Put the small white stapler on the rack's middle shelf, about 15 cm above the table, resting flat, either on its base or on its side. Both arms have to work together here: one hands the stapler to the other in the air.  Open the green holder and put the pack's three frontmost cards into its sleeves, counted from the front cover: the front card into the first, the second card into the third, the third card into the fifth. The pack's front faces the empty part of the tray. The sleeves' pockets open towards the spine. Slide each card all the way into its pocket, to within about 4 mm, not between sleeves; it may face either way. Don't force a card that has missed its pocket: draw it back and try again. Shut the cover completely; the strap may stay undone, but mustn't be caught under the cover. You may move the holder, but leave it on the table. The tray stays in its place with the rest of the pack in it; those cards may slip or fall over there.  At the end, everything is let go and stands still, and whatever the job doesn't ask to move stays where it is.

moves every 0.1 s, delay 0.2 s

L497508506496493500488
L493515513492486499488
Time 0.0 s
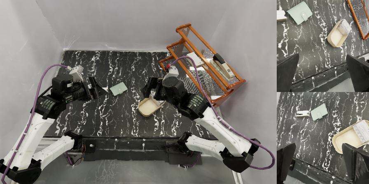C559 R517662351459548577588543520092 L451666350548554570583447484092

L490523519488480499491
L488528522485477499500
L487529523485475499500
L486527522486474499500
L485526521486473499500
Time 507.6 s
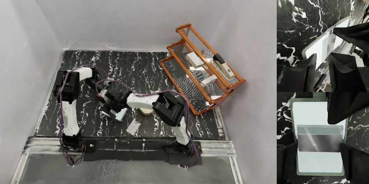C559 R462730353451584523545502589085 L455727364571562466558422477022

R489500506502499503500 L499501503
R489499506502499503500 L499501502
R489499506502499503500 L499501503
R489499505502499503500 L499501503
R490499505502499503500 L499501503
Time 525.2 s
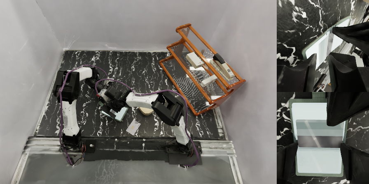C559 R462730354452585521544502590085 L455727364570562466558422477022

R490493504503500504500 L499501502
R491494503503500504500 L499501503
R492494503503500504500 L499501503
R493494502503500504500 L499501502
R495494502503500504500 L499501502
R496494501503500504500 L499501502
R497494501503500504500 L500501502
R497495501503500504500 L500501502
R497494501502500504500 L499501502
R497494501502500503500 L499501503
R497494501502500503500 L499501502
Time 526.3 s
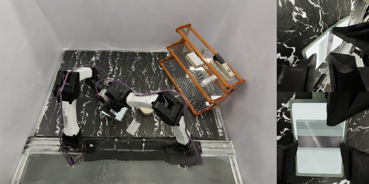C559 R462730354451585522544502590085 L455727364570562466558422477022

R497495501502499503500 L500501502
R497495501502499503500 L499501502
R497495501502500503500 L499501502
R497495501502500503500 L499501503
R497494501502500503500 L499501502
R497494501502500503500 L499501502
R497494501502500503500 L499501502
R497494501502500503500 L500501502
R497494501502499503500 L500501502
R497495501503499505500 L499501502
R497495501504500508500 L499501503
R497495501506500510500 L499501503
R497495501506500511500 L499501502
R497495501506500511500 L499501502
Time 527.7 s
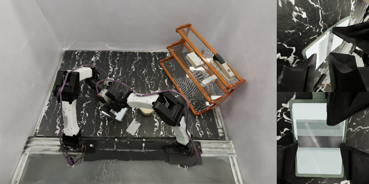C559 R462730354448582524544502590085 L455727364570562466558422477022

R496495501505499511500 L499501502
R496496501505499511500 L500501502
R497496502505500511500 L500501502
R497496502505500511500 L500501502
R496496502505500511500 L499501503
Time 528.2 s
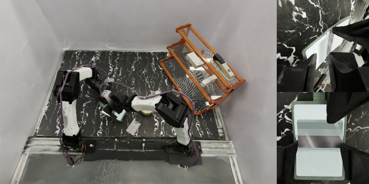C559 R462730354440575528544501590085 L455727364570562466558422477022

R496497502504500510500 L499501503
R495497503504500509500 L499501503
R494497503503499507500 L499501503
R493497504502499506500 L499501502
R493497504501499505500 L499501502
